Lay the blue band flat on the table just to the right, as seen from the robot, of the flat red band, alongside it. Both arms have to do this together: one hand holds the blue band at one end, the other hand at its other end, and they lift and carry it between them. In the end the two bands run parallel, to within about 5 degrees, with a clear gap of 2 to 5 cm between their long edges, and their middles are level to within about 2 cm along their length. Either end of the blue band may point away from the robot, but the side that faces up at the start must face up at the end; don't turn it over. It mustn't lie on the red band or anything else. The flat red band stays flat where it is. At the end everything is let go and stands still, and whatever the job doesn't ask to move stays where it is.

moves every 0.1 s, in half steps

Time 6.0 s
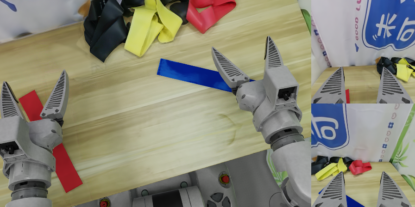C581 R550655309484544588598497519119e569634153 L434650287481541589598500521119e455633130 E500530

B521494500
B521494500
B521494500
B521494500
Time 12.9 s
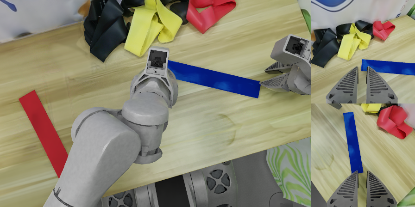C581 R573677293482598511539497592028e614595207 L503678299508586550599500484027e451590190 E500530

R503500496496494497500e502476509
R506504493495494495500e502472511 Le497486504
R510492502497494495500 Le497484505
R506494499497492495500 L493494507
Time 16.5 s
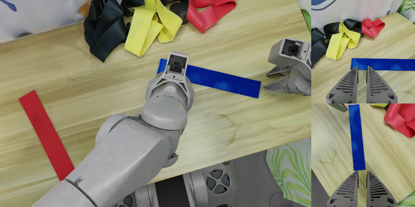C581 R575678291487599505533499594028e614589210 L513679296512587548597499477027e465554197 E500530

L420494525504484503500
L415492528504484503500
L429502516501486504500
L448508506499490504500
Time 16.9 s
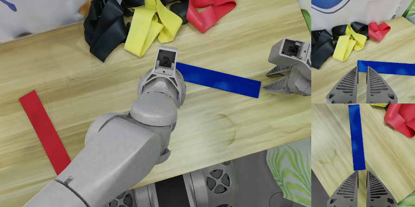C581 R575678291487599505533499594028e614589210 L507677299509586550599499483027e465551197 E500530

L463510501499496504500
L478508500
L486506499
L493504496
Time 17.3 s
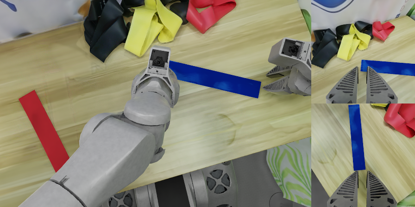C581 R575678291487599505533499594028e614589210 L504677299508586550599500484027e465551197 E500530

L496504497
hold
hold
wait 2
R488512508 L499512516
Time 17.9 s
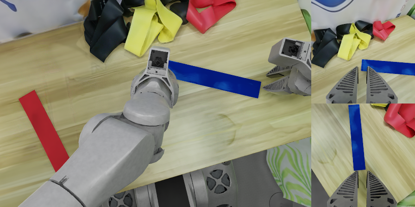C581 R575678291487599505533499594028e613589210 L503678300508586550599500484027e466551197 E500530

R477524514 L498522530
R478520508 L498520518
R483522503498500502500 L500524510
R487526504e480496508 L498526512
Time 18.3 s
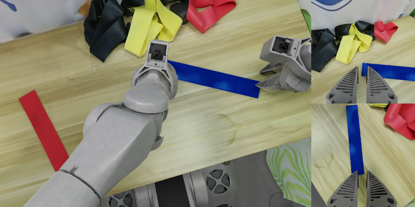C581 R572683293486599505533500594028e609590211 L503681304508586550599500485027e471556198 E500530

R485526503e482494509 L498526512
R487510512 L498522508
R488506508 L499518504
R493512503 L500516502
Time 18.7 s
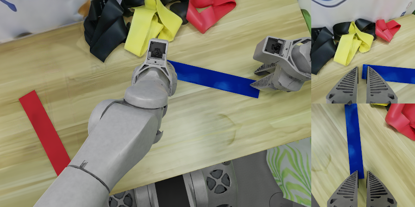C581 R570685294486599505533500594028e606590212 L503685306508586550599500485027e474560198 E500530

R494516499 L500516502
R494518499 L498516502
R494516499 L498516502
R495512497e495494505 L498512502
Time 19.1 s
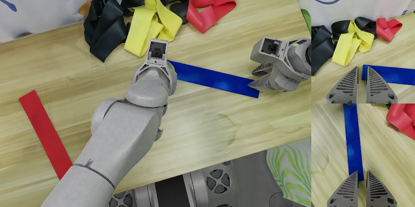C581 R569688295486599505533500594028e604591213 L503687307508586550599500485027e476563198 E500530

R496508497e499492504 L498508500
L498504498
L498502498
L496502497
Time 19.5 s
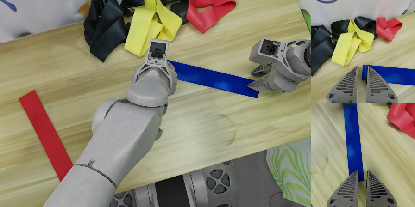C581 R569689295486599505533500594028e604590213 L503688307508586550599500484027e477564198 E500530

L498502498
hold
hold
hold
R498500498500500500472 L498502500500500500472
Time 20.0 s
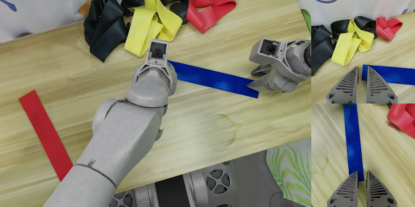C581 R568689294486599505533500594019e604590213 L503688307508586550599500484018e477564198 E500530

R500500498500500500472 L498502500500500500472
R504500501500500500490 L498500502500500500491
R504500499498502500493 L498500502500498500493
R502500500500502500493 L500500500500500500493
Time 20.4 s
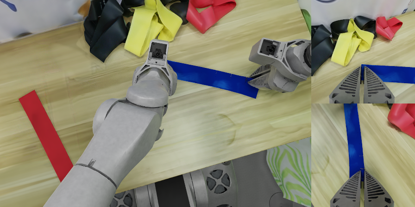C581 R568688294485599504533501594008e604590213 L503688307508586550599500484008e477564198 E500530

R502500500500500498493 L500500500500500500493
hold
hold
hold
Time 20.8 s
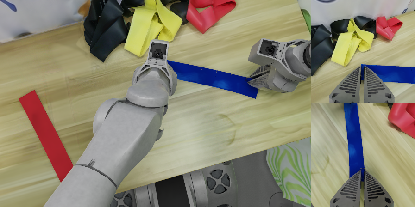C581 R568689294486599504533500594008e604590213 L503688307508586550599500484008e477564198 E500530

hold
R500480502 L504480501
R496462501 L506460499
R491440504 L508436502
R491428504 L510424502
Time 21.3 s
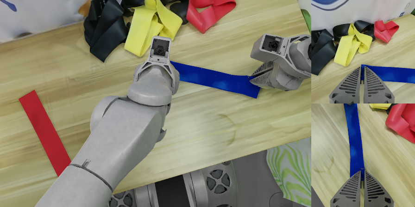C581 R567681294486599504533501594008e605586214 L504680306507586550599501484008e475558198 E500530

R495426507 L505420503
R497428505 L504424503
R499456504 L501452504
R499482504e508480502 L501480504
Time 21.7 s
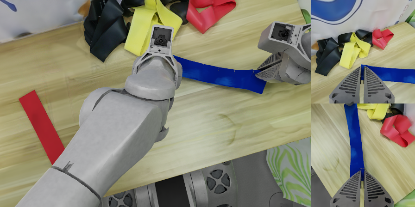C581 R567670294487599504534501594008e607581215 L504669306507586550599501484008e472550197 E500530

Re504488501 L504494501
R496492507 L504496501
R495494505 L504496501
R495496505 L504496501
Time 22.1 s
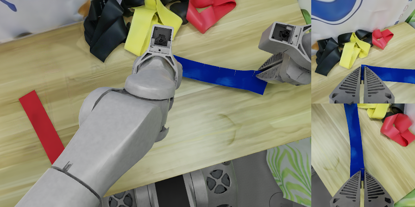C581 R567670294487599504534501594008e607580215 L504669306508586550599501484008e472550197 E500530

R497498504
hold
hold
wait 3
R483500484500504502493 L485500493500504502493
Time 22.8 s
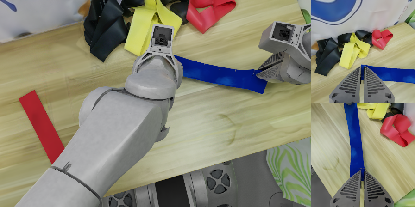C581 R566669294486599505534500594008e607580215 L505669306508586550599500484008e471549197 E500530

R466500469498508502493 L472500488502508502493
R457504452496512499493 L456500487503512505493
R451506449496514499493 L450498486503514507493
R460506455496512499493 L455498489503510505493
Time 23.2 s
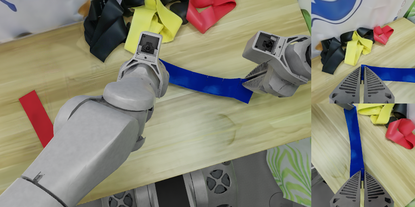C581 R557669287486599505541501591008e607580215 L497669303509586550597504476008e464546196 E500530

R460508455496512499493 L457498491503510505493
R449508449496514499493e485510503 L453500489503514505493
R449510447496514499493e485494505 L453498489503514505493
R450504455498512500493 L453498491503514505493
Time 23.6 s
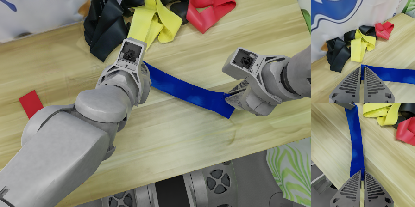C581 R546670277485599504550505587008e604581216 L488669300511586550594507467008e457542194 E500530

R450500463498512498493 L451498492503514505493
R451494470500514498493 L453498491503512505493
R451494472500514498493 L453498493503514505493
R451500468498514498493 L453498493503516505493
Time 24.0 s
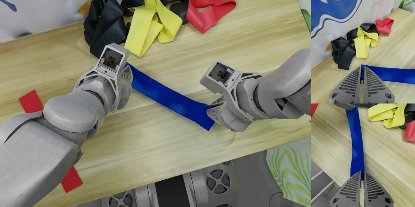C581 R534669270484599504558506581008e600576218 L479669298513585551590511458008e452540192 E500530

R452502466498512498493 L455498493503514505493
R449504467498512500493 L456498493503512505493
R444506464498512500493e483484505 L453498493503514505493
R445506469498512500493e484472507 L455498493503514505493
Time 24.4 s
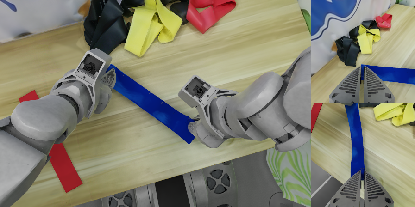C581 R523670262485599503566508575008e595576219 L470669296515585551585515450008e447539190 E500530

R441494480502512500493 L456498495505514503493
R435494477502514502493 L456500495505514503493
R440502472500512502493 L456500493503514505493
R440504472498512500493 L456500493503514505493
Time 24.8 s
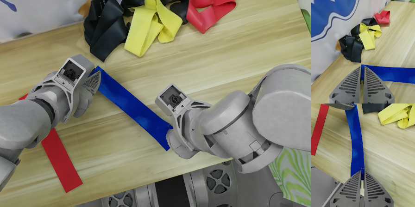C581 R510669257484599504573509568008e591573220 L461669295518584552579519442008e442539188 E500530

R437504469498512500493e464484505 L454500495505514505493
R440504474500512500493e467480503 L454500497505514503493
R437500477500512502493 L458502498504514503493
R434504472500512502493 L454504497504514503493
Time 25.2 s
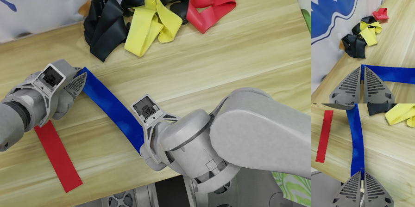C581 R499669252483598505578511561008e585571220 L454669295520583552573523436008e439539186 E500530

R440510472500512500493 L456506495503514505493
R441514470498512500493e456488497 L455508493505514505493
R437514469498514502493e450488496 L455510493505514503493
R433502478500512502493 L456510493504514503493
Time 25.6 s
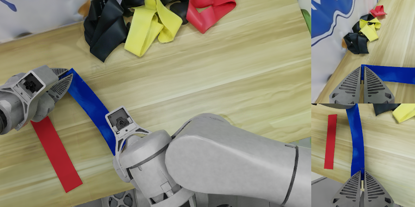C581 R486671247482598505584512553008e576570220 L445670294523582553566527430008e435542185 E500530

R439506478500512500493 L458510494504512503493
R445510479498510500493 L463510493504512503493
R451508478498508502493 L467510491502510502493
R461506482500508502493e473502493 L473508493502508502493
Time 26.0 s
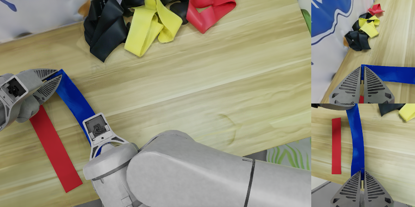C581 R475671244482598507588513546008e567571218 L438670294526580553560530426008e433546185 E500530

R476506487 L483508493502506502493e485514493
R485504493500502500493 L487508491e485512493
R483504493498504500493 L485508491500504500493
R484504491 L483508493
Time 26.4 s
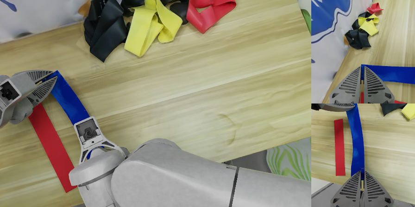C581 R470671242482598507589513543008e564571217 L434671293527580554557532424008e430548183 E500530

R485506491500502500493 L489504496500506502493
R485504491500502502493 L493504495
R487504491 L493504495
R486504489498502500493 L493506495500504502493
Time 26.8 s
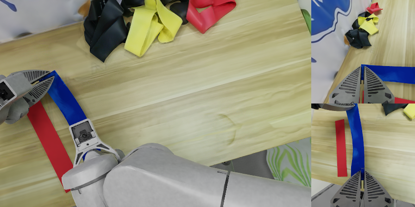C581 R467672241482598507590514542008e562572216 L433671293528580553555532423008e430549183 E500530

R485502491 L493506495
R491502492 L495506493
R499504494 L497506493
R501504496 L497506493
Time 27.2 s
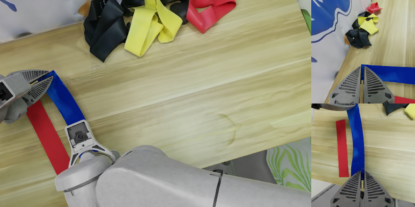C581 R466672241482598507590514541008e560572216 L432671293528580553555532423008e430550183 E500530

R501504496 L499506494
R501504496 L499506494
R501502496 L499504496
L498502498
L498502500
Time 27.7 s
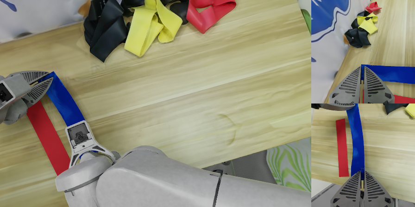C581 R466672240482598507590514541008e560573216 L432671293528580553554532422008e430550184 E500530

hold
hold
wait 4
R500514498 L500514502502502500493
R501530496500502500493 L499528504
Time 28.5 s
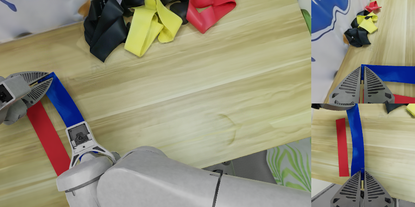C581 R466673240482598507590514540008e560574216 L431673292528580553554533422008e430552184 E500530

R505542495 L499540504
R505544493 L498538508
R505534495 L501530506
R505528497 L503524505500502498493
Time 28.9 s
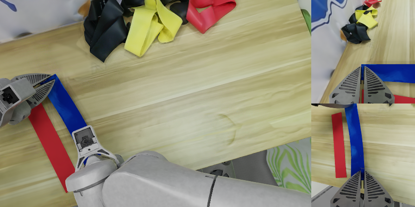C581 R466680238482598506591514540008e561577215 L430680293528580553553533422008e432558186 E500530

R504526499 L505520505
R504524499500500500493 L501518504
R504520501 L503514505
R504514501 L503506507
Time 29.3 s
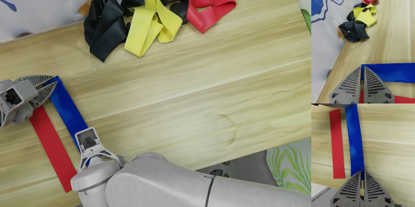C581 R466684238481598506591515540008e561579215 L430684293528580552552533421008e433563187 E500530

R506514501 L503506507
R504516503 L503506507
R504518501 L505508505
R504516501 L505506505
